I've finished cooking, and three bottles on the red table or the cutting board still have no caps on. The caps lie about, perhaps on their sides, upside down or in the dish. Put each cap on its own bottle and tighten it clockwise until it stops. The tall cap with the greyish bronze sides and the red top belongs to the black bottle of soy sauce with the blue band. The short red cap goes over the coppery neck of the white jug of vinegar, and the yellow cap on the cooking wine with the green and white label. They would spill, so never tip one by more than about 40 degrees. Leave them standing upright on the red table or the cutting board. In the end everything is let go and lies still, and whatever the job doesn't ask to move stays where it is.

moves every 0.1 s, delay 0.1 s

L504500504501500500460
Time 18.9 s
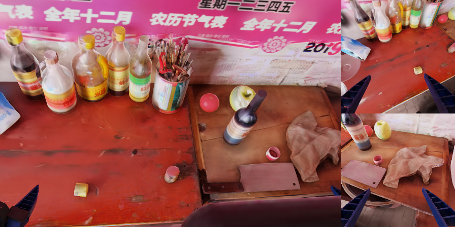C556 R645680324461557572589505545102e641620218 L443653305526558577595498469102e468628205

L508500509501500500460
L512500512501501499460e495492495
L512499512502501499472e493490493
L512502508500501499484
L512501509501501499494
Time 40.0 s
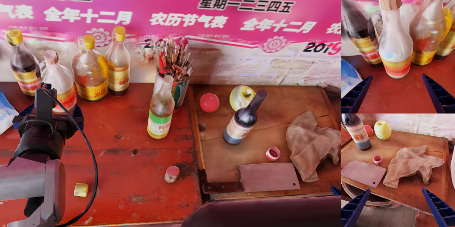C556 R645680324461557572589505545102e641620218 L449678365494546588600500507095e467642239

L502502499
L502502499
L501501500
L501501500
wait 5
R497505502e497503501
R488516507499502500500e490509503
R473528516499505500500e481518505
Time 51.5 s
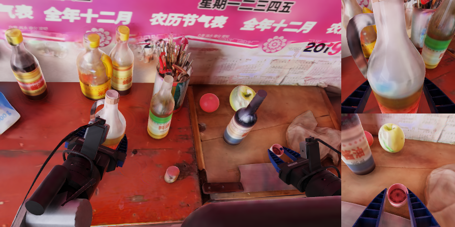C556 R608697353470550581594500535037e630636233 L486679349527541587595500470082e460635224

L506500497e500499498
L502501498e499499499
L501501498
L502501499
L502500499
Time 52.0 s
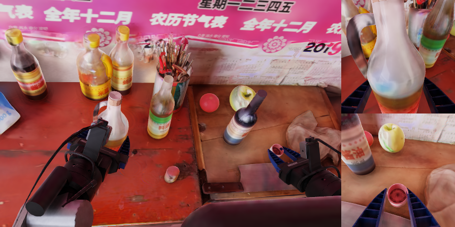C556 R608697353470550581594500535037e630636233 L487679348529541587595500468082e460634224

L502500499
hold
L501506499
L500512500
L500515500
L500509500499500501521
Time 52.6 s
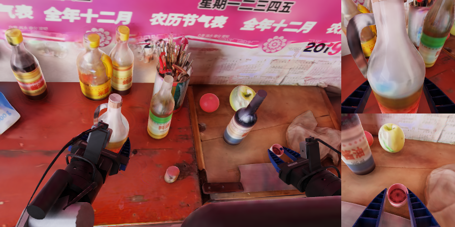C556 R608697353470550581594500535037e630636233 L487681349529539588595500469082e460634224

L500508497498500501521
L499507497498500500517
L497505498
L498506497
L500505497
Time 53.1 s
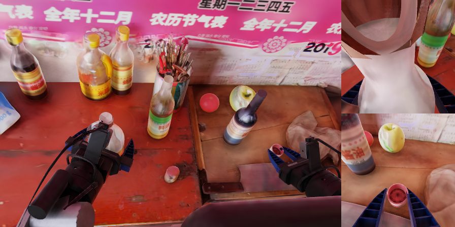C556 R608697353470550581594500535037e630636233 L487682349529540587595500469102e459634224

L500504498
L498499494
L497494490
L495491489
L492490490
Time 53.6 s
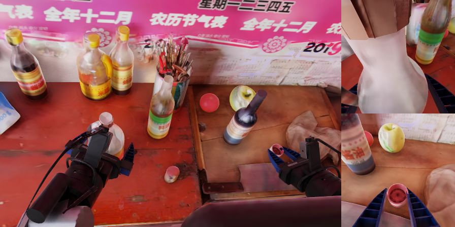C556 R608697353470550581594500535037e630636233 L488681345529541586595500468102e459633222

L492490490
L493489490
L493489490
L493489490
L495493495
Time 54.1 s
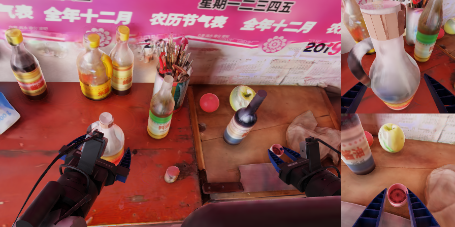C556 R608697353470550581594500535037e630636233 L485677339529541586595500468102e457629217

L496497500
L497498501
L497498501
L498498501
L498498501
L498498501
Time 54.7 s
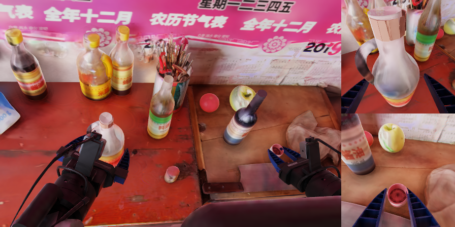C556 R608697353470550581594500535037e630636233 L485676339529541587595500468102e457628216

hold
hold
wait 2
R492497499500499504490e503499500
R472488497497498515490e502499501
R449475493494495525490e500500501
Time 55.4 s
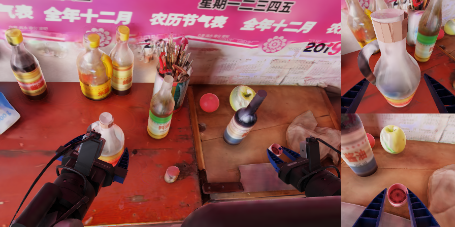C556 R603695352464549580593510535037e631636233 L485676339529541587595500468102e457628216

R434460489493492531490e499501501
R431451486493491532490e498501501
R441452485494490527490e498502502
R462467488496492517490e498501502
R486486496499497507490e499501501
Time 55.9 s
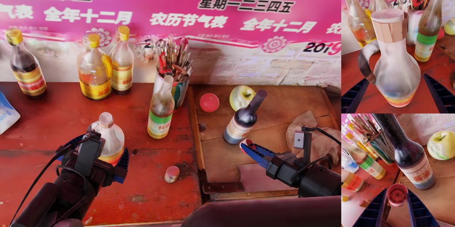C556 R573675344433534566570557543037e630636233 L485676339529541587595500468102e457628216

R497496500
hold
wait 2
R488492502498498505490e498503506
R457472502493492520490e494510521
R424442499489483535490e487516539
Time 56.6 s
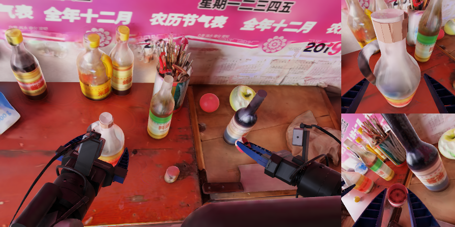C556 R565669343425527561559569542037e628638239 L485676339529541587595500468102e457628216

R410417490486475542490e482517551
R418404479485469540490e480514555
R439413472489469532490e481508549
R466442479494479519490e487504532
R486478491498492507490e495501513
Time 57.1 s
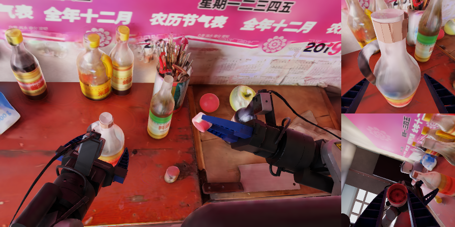C556 R531629332403483517488595530037e621643258 L485676339529541587595500468102e456628216

R497495498
hold
hold
hold
L500500498498499496500e498498499
L499498492494495486500e495493496
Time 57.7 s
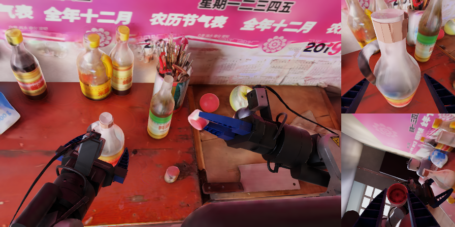C556 R530627332403481516487594531037e620644260 L485676339529541586595497469102e456626215

L498495486489491476500e491487492
L498493483485488470500e489483490
L500493482484488469500e489483491
L501493484487490474500e491485492
L501496490491494483500e494490495
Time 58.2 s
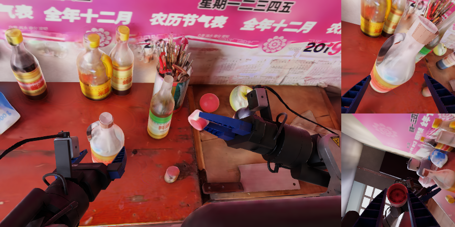C556 R530627332403481516487594530037e620644260 L485672331535544583583444495102e452621212

L500499496497498494500e497496499
hold
hold
hold
hold
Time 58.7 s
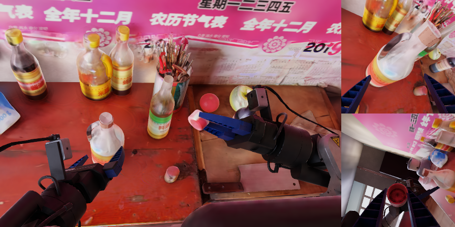C556 R530627332403481516487594530037e620644260 L485672330535544583580440498102e451619211

L503500499498499497500e500501500
L511498498496497488500e503503499
L521494497493495478500e506506498
L531491496489493468500e510509498
L539483496486492461500e512511498
L544476496484492455500e514512497
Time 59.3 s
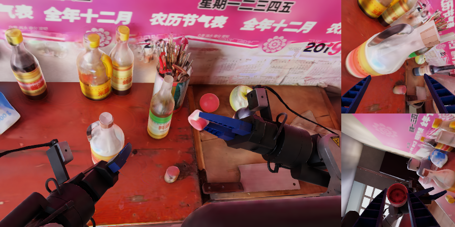C556 R530627332403481516487594530037e620644260 L496668328546538581543411517102e455622210

L546469496483493451500e516513498
L546462495481494448500e517513498
L543455495481497448500e518513498
L538451495483500450500e518512499
L531450496484501453500e517511500
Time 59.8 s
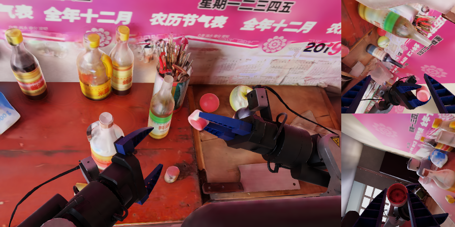C556 R530627332403481516487594530037e620644260 L518647326563510577454425547102e463627209

L524453496486503458500e515510500
L518458496489504465500e513508501
L512467497492504474500e510506501
L507480498496503485500e506504501
L503492499499501495500e503502501
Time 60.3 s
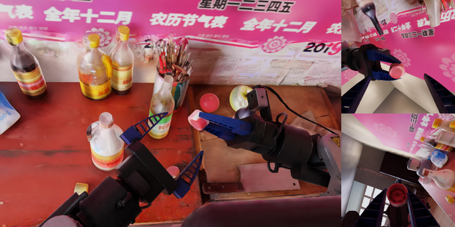C556 R530627332403481516487594530037e620644260 L526629325566487574426470561102e468631209

L502497500
hold
hold
hold
L506499504500500499461
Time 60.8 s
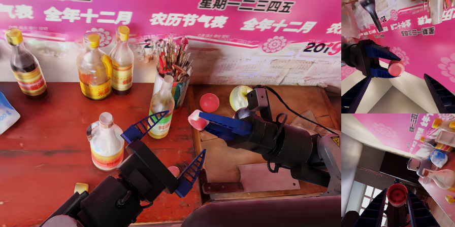C556 R530627332403481516487594530037e620643260 L526629325566486574426470561102e469632210

L509498508500500499461
Re512497504 L507498506501500500474
Re515496505 L507499506501501500493
R499502499 L508500508
L508499507
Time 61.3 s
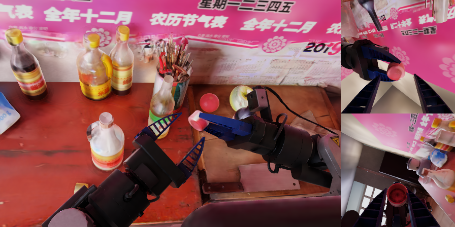C556 R530628332403482516487594530037e623643261 L530627329566485573426470561063e468634213

L507499506
Re513496505 L507499506
Re514495505 L506500506
R499503499 L506500505
L504501504
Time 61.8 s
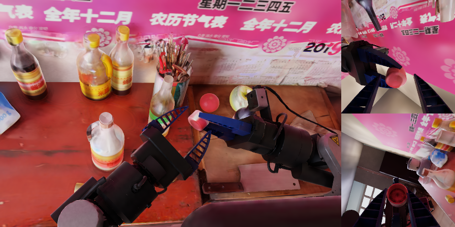C556 R530628332403481516487594530037e626642262 L533627332566485573426470561063e467635217

L503501502500500500460
L501501501499500500460
L500501500499500500460
L498500501500499501464
L498500502500499501465
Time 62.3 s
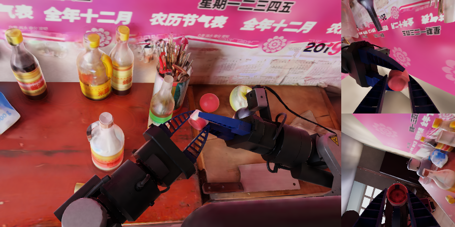C556 R530627332403481516486594531037e626642262 L534627332567486573427471561037e467636218

L498500502500499500465
R501500500500500500526 L499500502
R501500500500500500526
R500500500500500500522
hold
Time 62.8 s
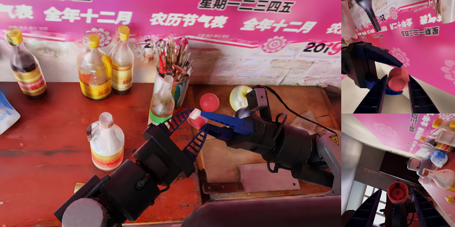C556 R530627332403481516487594531062e626642262 L533627332566486574426471560037e467636218

hold
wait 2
R502500500 L499500498
R505500499 L497500497
R506501499e508497500 L496500497
R505501499e509497501 L496500497
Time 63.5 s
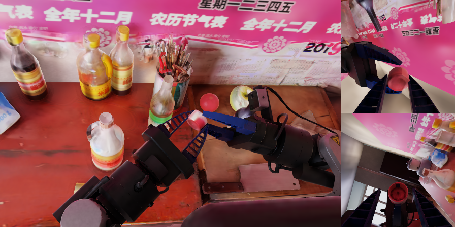C556 R532627332403480516486594531062e627641262 L533627332566486574426471561037e467635217

R503502498 L497499497
R503501498 L497499498
R503501499 L497499498
R504500499 L497499497
R504500499 L497499497
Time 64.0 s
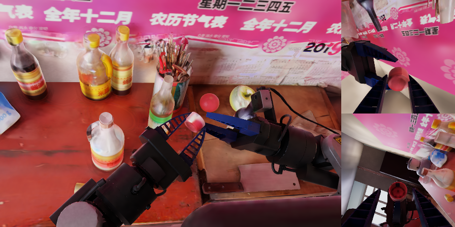C556 R533628331403481516486594530062e629641262 L532627330566486574426471561037e467635216

R504500499 L497499498
R504500499 L497499498
R504500499 L498499498
R504501499 L498499498
R504501499 L497499498
